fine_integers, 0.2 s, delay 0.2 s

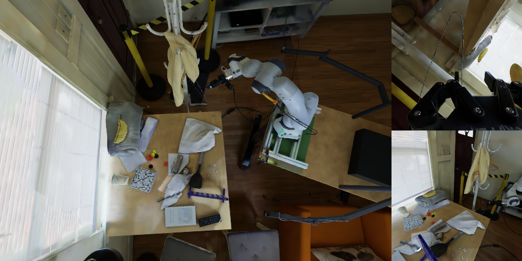R 654 -109 45, 67 69 -25, -29 56 77, 53. Camera 494 621 1552, 8 -23 -97, -94 -34 0
65432,-10945,4477,1283,19994,11771,5311

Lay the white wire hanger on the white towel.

68592,-9072,2508,1389,20299,11764,3572
